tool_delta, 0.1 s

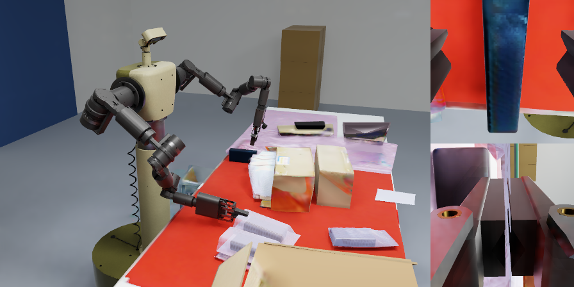R 116 830 1444, 94 10 -32, 8 -100 -5, 2. L 210 771 2140, -17 98 4, -26 0 -97, 58. Camera 896, 0 34 94, 100 0 0

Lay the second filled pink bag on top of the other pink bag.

R499518497496500499498 L500500500500500500502
